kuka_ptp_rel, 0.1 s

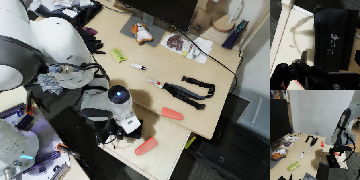R joints -20 29 -3 -146 18 175 10, 373 -192 11, -2 1 -100, 76 66 -1, 87. Camera 231 -433 931, 30 34 -89, 74 -67 0

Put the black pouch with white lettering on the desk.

PTP_REL {A1 0.03, A2 0.00, A3 -0.08, A4 0.12, A5 -0.08, A6 -0.37, A7 0.15}
